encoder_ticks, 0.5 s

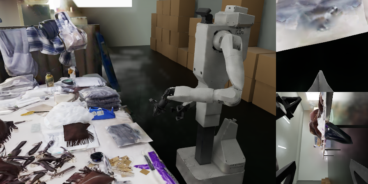R joints 29 -4 12 83 -63 -28 43, 298 18 21, 64 77 1, 0 1 -100, 80. L joints 15 41 -42 -101 78 38 -48, 572 195 131, 56 -3 -83, -5 -100 0, 0. Torso joints -170. Base. Camera 1091 1807 940, -22 -91 -34, -97 23 0
2383,2008,2188,2995,1335,1725,2536,80,2221,2513,1566,901,2935,2481,1505,0,-170,0,0,2048

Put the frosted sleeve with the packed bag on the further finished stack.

2383,2008,2188,2995,1335,1725,2537,80,2221,2513,1566,901,2935,2481,1506,0,-170,21,13,2034
